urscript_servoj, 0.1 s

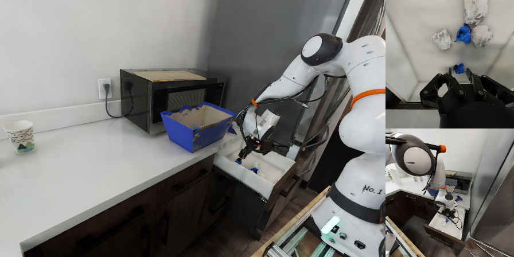R joints -35 47 17 -123 47 184 -82, 518 -198 -109, 27 5 -96, -17 99 0, 49. Camera -27 661 496, 70 -57 -43, -58 -80 13
servoj([-0.6046, 0.8266, 0.2990, -2.1399, 0.8201, 3.2106, -1.4359])
rq_move(112)

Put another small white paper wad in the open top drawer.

servoj([-0.5429, 0.5746, 0.2245, -2.2993, 0.8216, 3.0931, -1.3666])
rq_move(71)
